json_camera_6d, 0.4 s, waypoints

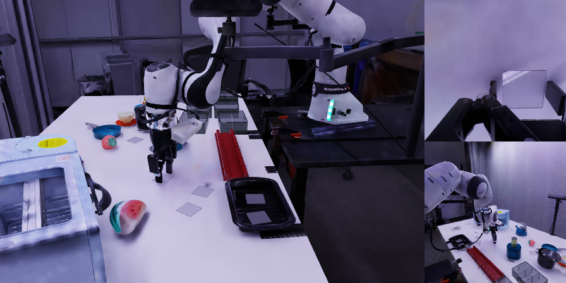R -150 107 1119, 0 92 39, -37 36 -86, 61. Camera 534, 0 -92 -38
{"arm": {"position": [-0.150, 0.107, 1.119], "rotation": [0.931, 0.145, -0.336, -0.366, 0.358, -0.859], "gripper": 0.061}}

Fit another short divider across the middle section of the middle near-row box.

{"arm": {"position": [-0.154, 0.107, 1.116], "rotation": [0.932, 0.146, -0.331, -0.361, 0.358, -0.861], "gripper": 0.061}}
